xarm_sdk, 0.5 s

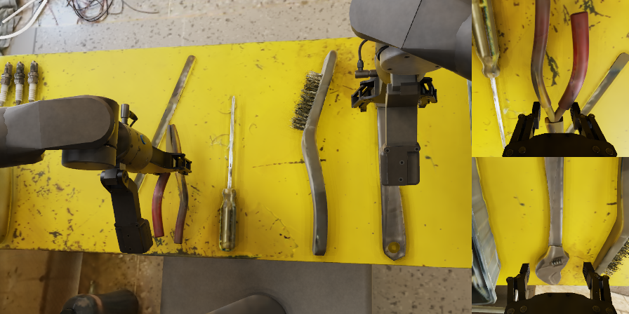R 365 -258 118, 0 0 -100, -4 100 0, 71. L 279 90 56, 0 -1 -100, -2 100 -1, 40. Camera 156 -206 843, 18 23 -96, 4 -97 -22
right.set_servo_cartesian([364.8, -257.7, 118.4, 179.8, 0.1, -177.5])
right.set_gripper_position(838)
left.set_servo_cartesian([278.9, 90.2, 56.2, -179.2, -0.1, -178.6])
left.set_gripper_position(468)

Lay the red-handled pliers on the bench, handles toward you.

right.set_servo_cartesian([364.6, -258.0, 118.3, 179.8, 0.1, -177.5])
right.set_gripper_position(845)
left.set_servo_cartesian([276.3, 84.1, 32.9, -180.0, -0.2, -174.8])
left.set_gripper_position(242)
